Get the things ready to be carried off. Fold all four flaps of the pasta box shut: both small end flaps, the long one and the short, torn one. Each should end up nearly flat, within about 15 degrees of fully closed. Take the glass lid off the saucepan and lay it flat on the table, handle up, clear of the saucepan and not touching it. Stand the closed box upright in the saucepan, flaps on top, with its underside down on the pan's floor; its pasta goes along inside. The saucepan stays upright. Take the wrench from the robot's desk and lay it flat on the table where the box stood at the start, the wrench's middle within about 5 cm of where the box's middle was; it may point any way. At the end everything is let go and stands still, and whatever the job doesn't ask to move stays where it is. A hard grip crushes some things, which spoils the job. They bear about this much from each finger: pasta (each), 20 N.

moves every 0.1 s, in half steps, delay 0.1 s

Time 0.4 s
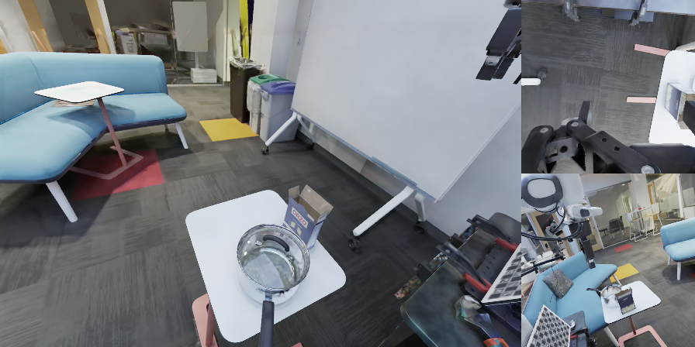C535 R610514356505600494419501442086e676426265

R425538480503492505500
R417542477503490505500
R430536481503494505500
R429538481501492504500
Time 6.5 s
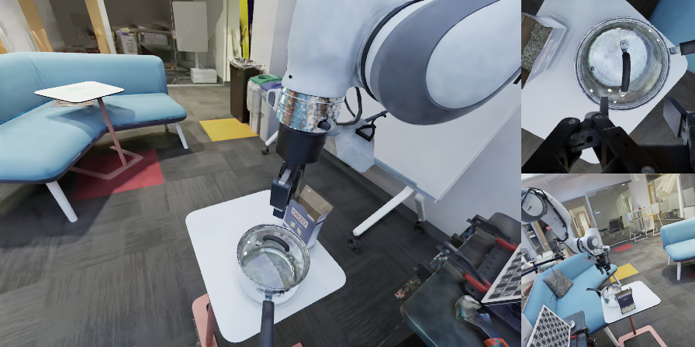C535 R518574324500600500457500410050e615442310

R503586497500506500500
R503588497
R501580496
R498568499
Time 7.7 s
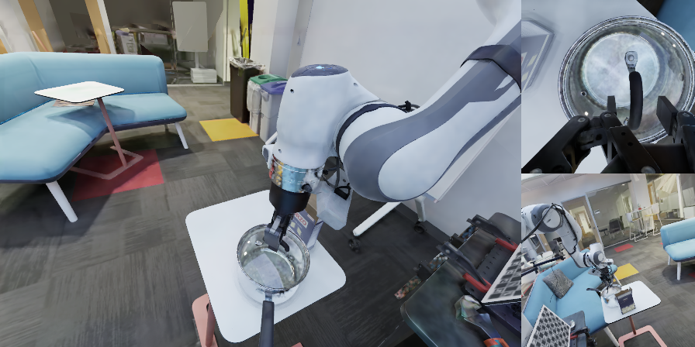C535 R519599323500600500455500411042e604455314

R498520501
R498514501
R498508501
R498502501
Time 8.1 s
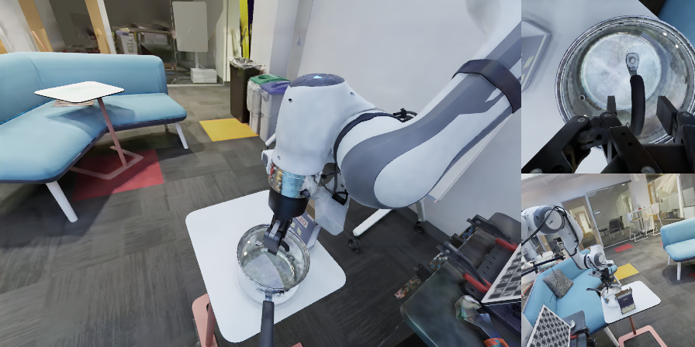C535 R519602323500600500455500411042e603456314

hold
hold
hold
hold
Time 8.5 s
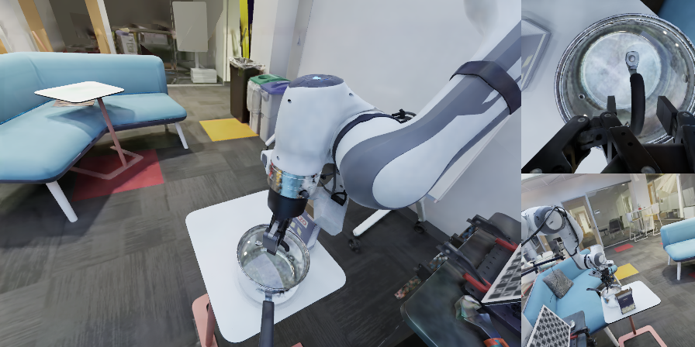C535 R518602323500600500454500411042e603457314

hold
R500500500500500500460
R500500500500500500460
R500500500500500500461
R500500500500500500471
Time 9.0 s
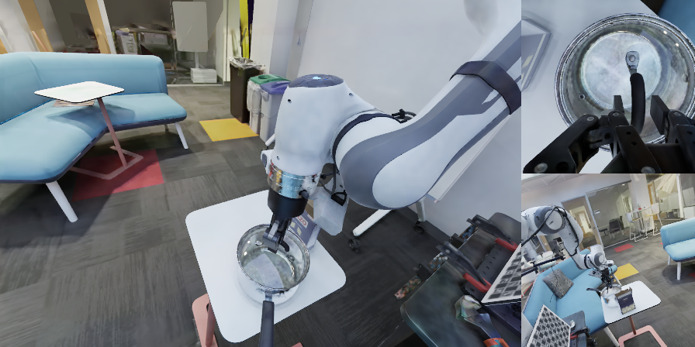C535 R518602323500600500454500411020e603457314

R500500500500500500480
R500500500500498500487
R500500500500498500487
R500500500500500500487
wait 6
R499460504500502500490
R498418508500506500490
R489386530500514500490
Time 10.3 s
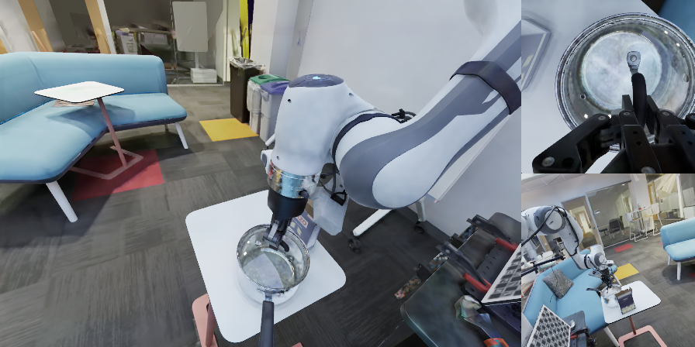C535 R518601323500600500454500411013e604455314

R483360549500520500490
R480376567498524499490
R480404573497528497490
R478436573495530496490
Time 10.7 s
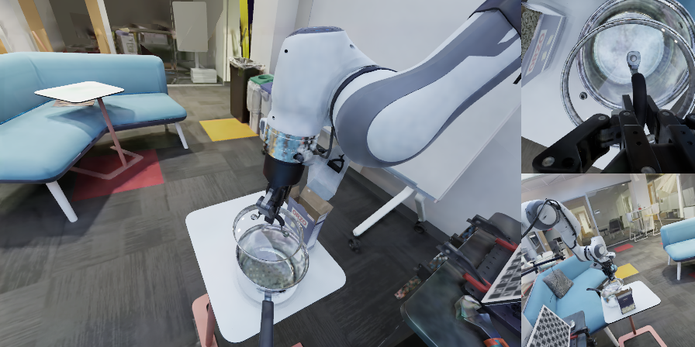C535 R513585334498600503445501416013e608451314

R486462548493522496490
R479480548492520498490
R473492555492520498490
R465496569492522498490
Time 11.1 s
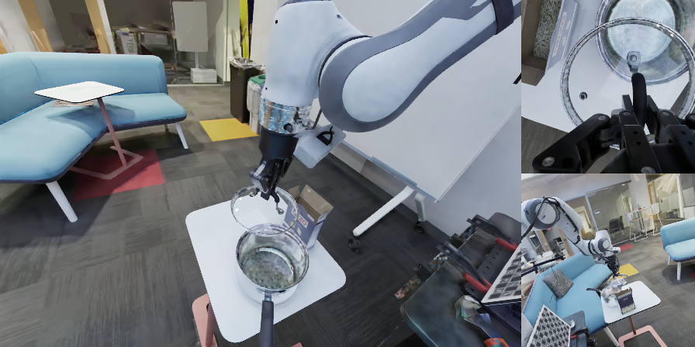C535 R511581343499600503437502422013e608452316

R469496554492518498490
R466504557492520498490
R464510558492522498490
R459516567492526498490
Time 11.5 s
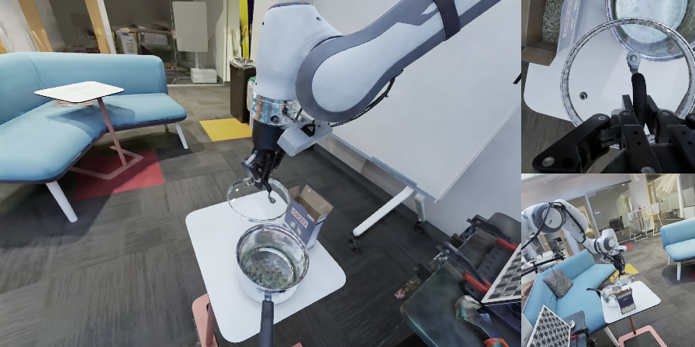C535 R507582354500600503430502428013e605458319

R467512549492520500490
R468528545492518500490
R470544539492518500490
R469554541492520500490
